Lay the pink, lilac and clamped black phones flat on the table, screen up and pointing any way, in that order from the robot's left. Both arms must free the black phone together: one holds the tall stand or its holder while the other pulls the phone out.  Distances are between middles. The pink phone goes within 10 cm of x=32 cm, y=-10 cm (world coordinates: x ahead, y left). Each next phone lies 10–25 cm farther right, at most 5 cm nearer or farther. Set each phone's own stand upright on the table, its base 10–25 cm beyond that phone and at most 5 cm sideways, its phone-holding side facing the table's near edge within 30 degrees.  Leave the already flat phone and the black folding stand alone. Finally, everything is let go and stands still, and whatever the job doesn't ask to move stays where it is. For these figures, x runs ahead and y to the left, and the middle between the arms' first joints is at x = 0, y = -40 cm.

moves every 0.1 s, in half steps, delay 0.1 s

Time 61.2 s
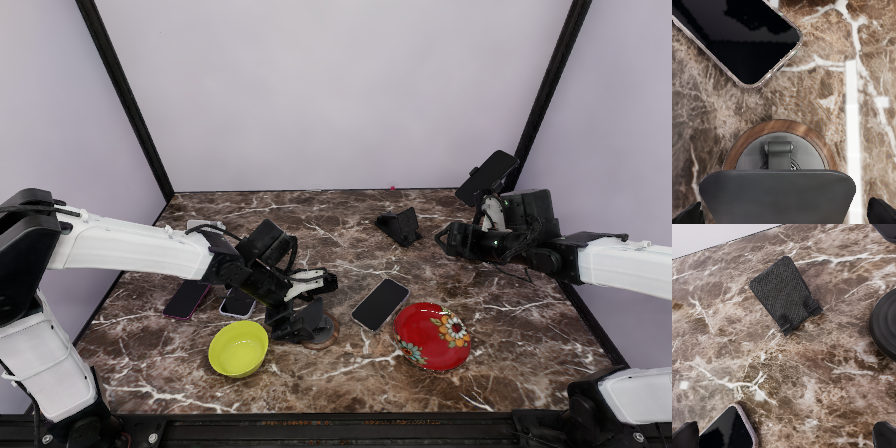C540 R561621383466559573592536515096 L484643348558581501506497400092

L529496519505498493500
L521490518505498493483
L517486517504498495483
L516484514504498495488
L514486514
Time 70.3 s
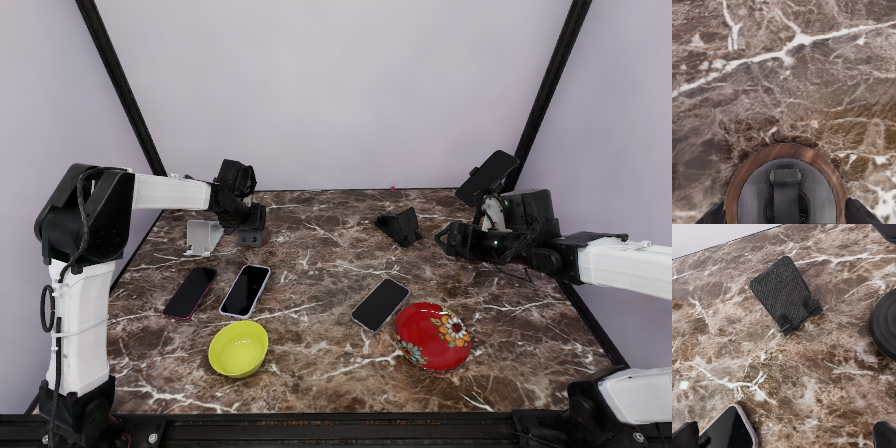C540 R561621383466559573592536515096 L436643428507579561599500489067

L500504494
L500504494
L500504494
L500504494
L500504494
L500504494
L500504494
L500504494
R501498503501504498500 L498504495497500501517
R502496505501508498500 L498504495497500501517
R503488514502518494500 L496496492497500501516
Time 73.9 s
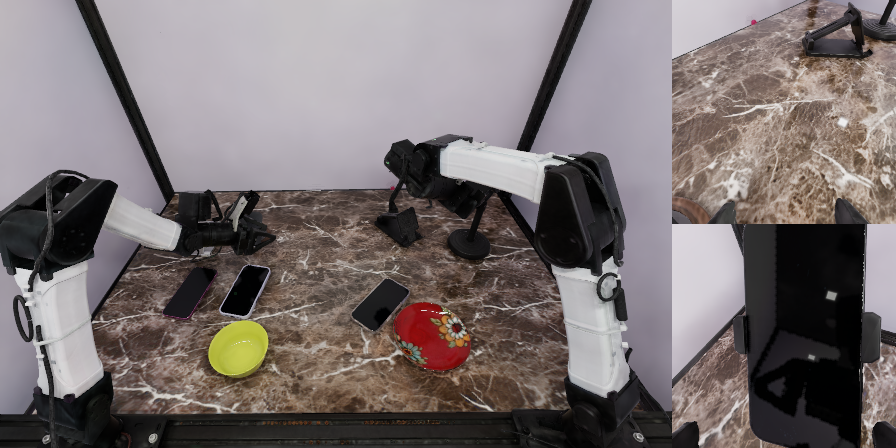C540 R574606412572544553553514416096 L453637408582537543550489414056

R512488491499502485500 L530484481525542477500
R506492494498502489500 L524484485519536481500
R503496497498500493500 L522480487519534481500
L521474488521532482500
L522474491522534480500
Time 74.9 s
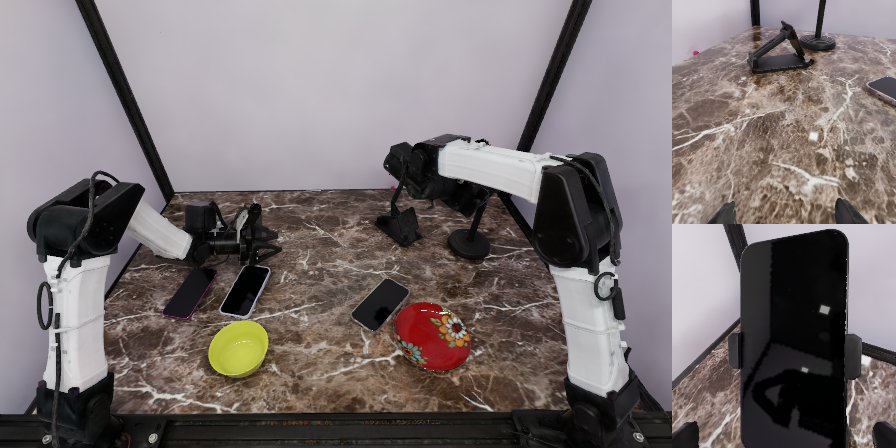C540 R576604411576539552552510415096 L458639403594523525527494404056

L507472505512514491500
L505476504510512491500
L503480503509510493500
L501490498504508495500
L501498496
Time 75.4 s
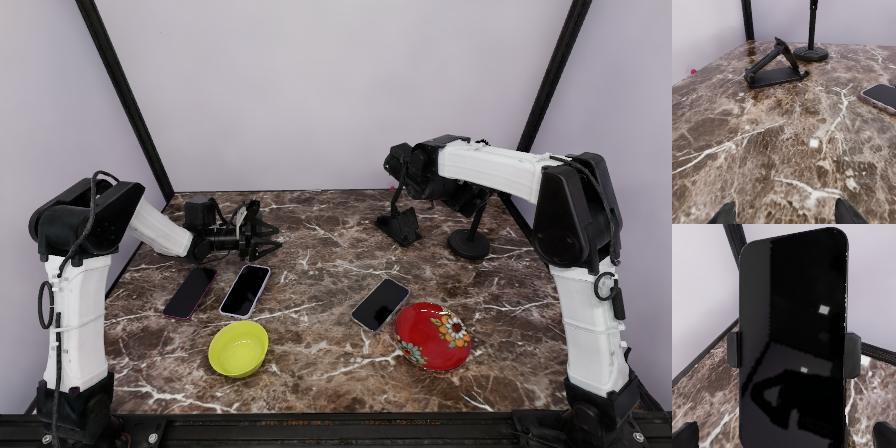C540 R576605411576539552552510415096 L459636404596518521522499402056

hold
hold
hold
hold
hold
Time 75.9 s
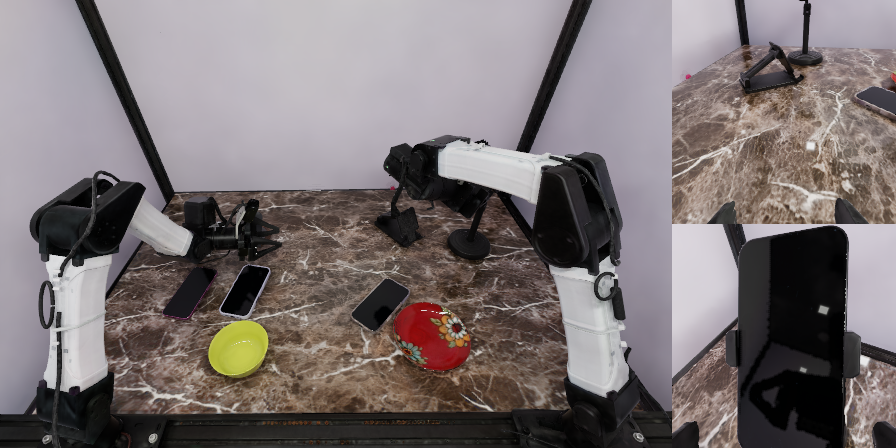C540 R576605411576539552553509415096 L459635404597517520520499402056

R502502501
R505506504501500504500
R514512509500500506500
R520512516501500509500
R529512521503502510500
R539508529505502510500
R537502528507502511500
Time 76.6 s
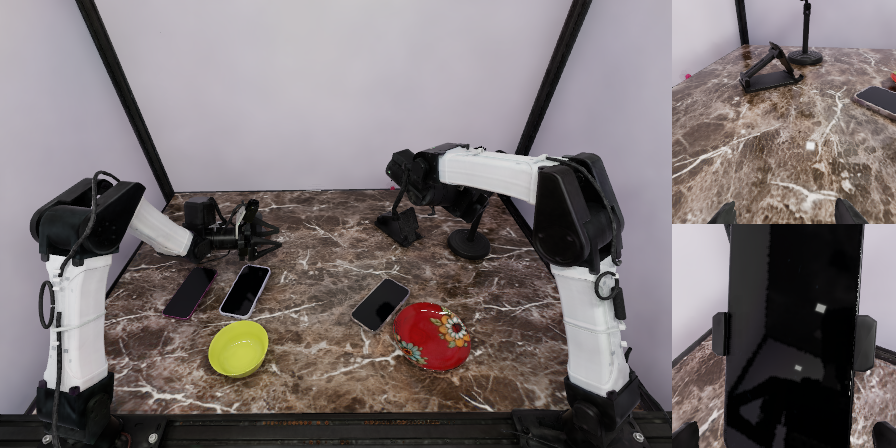C540 R579610412576541550553505415096 L459636404597517520520498402056

R530498528507500511500
R519490524509500510500
R510488519509498510500
R506484513507500509483
R506484508507500509483
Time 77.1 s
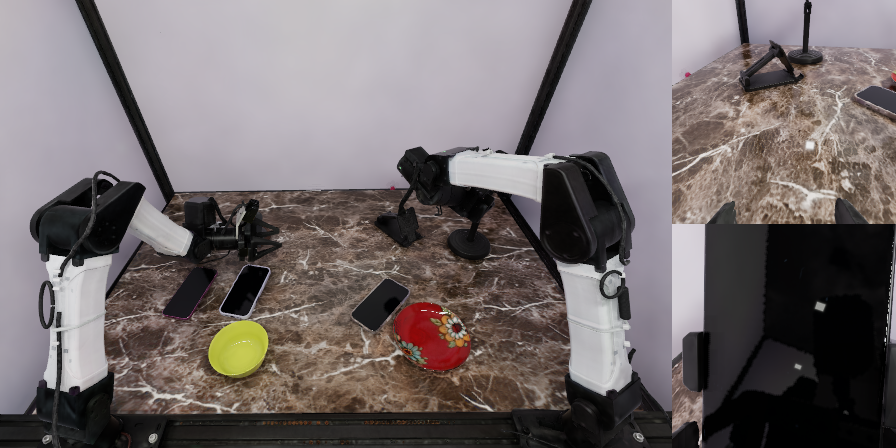C540 R582613415576541550553506415093 L459636404596517520520498402056

R506480508508500507488
R506480508508500507500
R506480506508502507500
R507482505508502507500
R507484505506502506500
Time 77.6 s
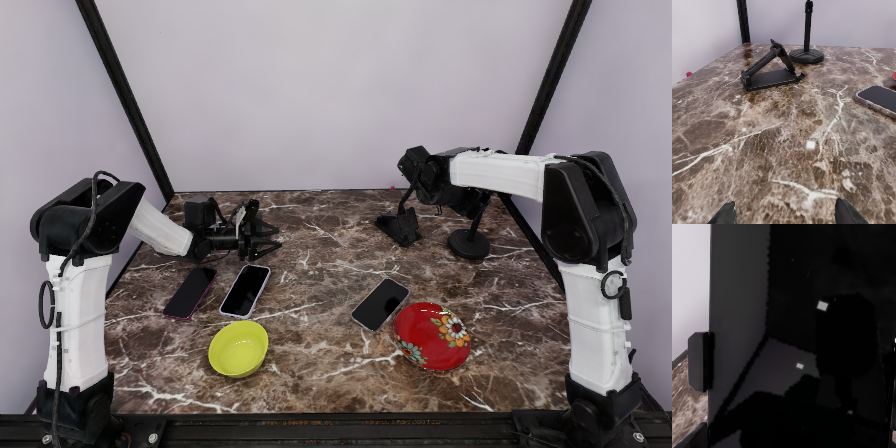C540 R583612415575542551553507416079 L459636404596517520521498402056

R503486503506502506500
R499492502503500503460
R497498503501500503460
R497500501500500500460
R497500501500500500460
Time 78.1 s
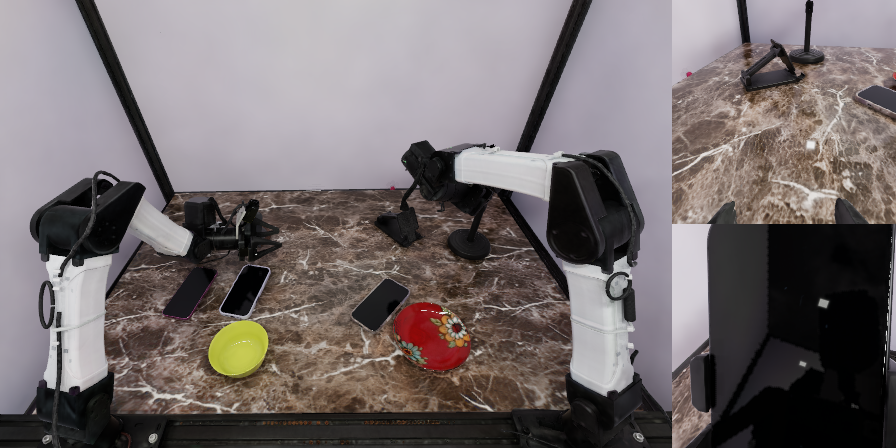C540 R583610416575542551552510415069 L459636404596517520521498402056

R497500501500500500460
R497496501
R497490501
R499476502
R499462502
R501442503
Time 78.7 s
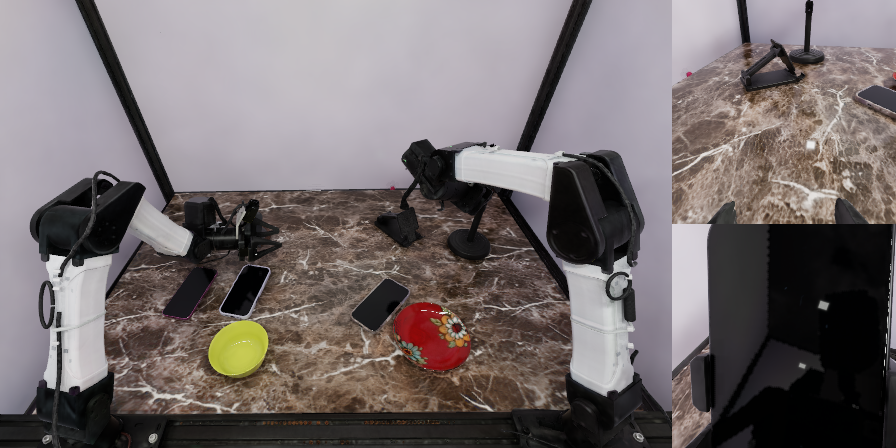C540 R583610416574544551553510416069 L459636404596517520521498402056

R504424501504502495490
R508414501508504490490
R511416500508504488490
R513432498507506487490
R513444498505506485490
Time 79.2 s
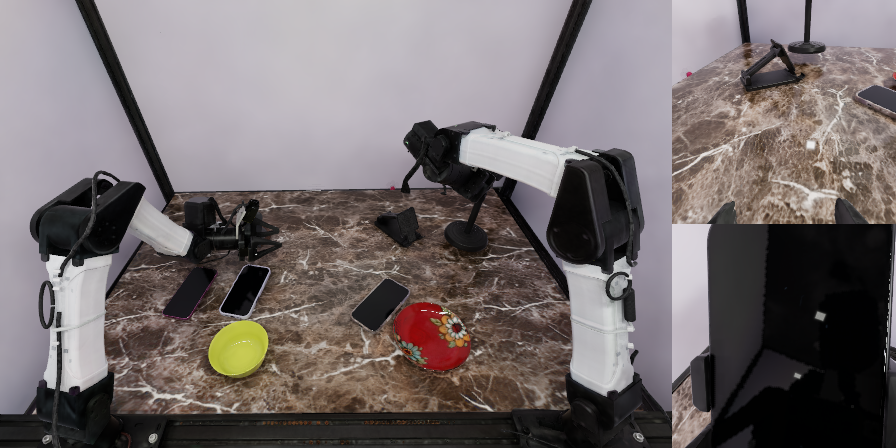C540 R581602416570548552554511416069 L459636404596517520521498402056

R513458498505506485490
R513470500507506486490
R512480502507506486490
R511480504507506486490
R509480505509506486490
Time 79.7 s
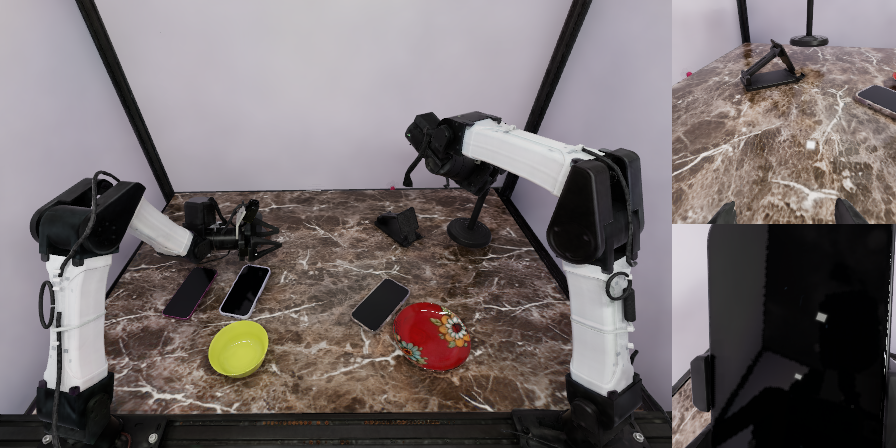C540 R582598415571549551554510416069 L459636404596517520521498402056

R511480506509506486490
R511478506509506486490
R511476504508506488490
R512472502510504489490
R513474500508504488490
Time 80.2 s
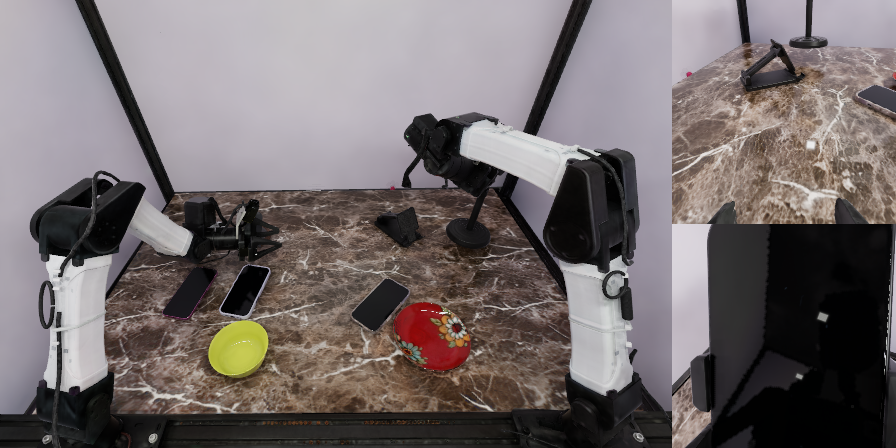C540 R581599416571549551553510416069 L459636404596517520521498402056

R513478498507504487490
R509482499505504491490
R507488498504502495490
R503492499
hold
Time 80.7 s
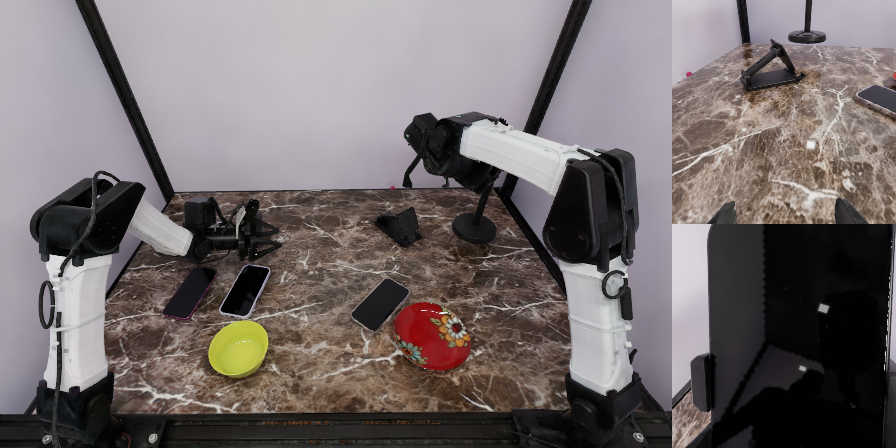C540 R583596416575543551552510415069 L459636404596517520521498402056

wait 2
R495498490502496501490
R488500481502490501490
R471500458500480500490
R453492436499470502490
R453480447503472503490
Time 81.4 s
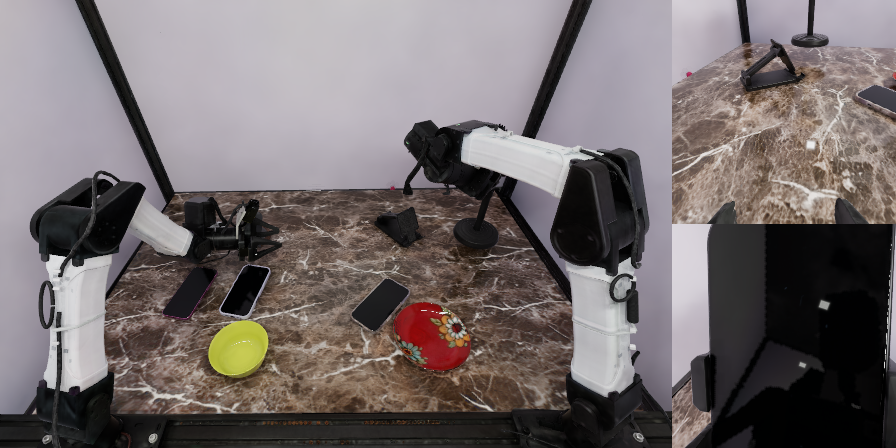C540 R582599411573542553556506418069 L459636404596517520521498402056

R442474449506468506490
R438484454506468508490
R434500447501464504490
R420506444497460503490
R413502447498458506490
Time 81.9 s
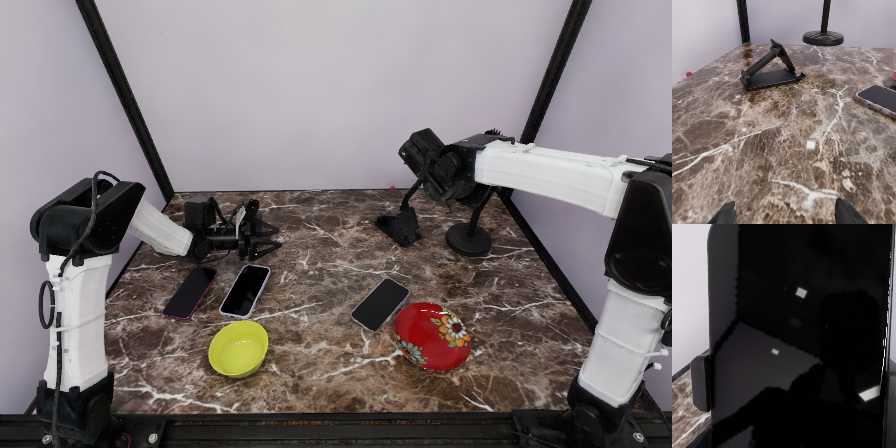C540 R573595401563541566569509428069 L459636404596517520521498402056

R410500455499458508490
R406502460497458508490
R403506463495458507490
R401510467495458509490
R396514469493456508490
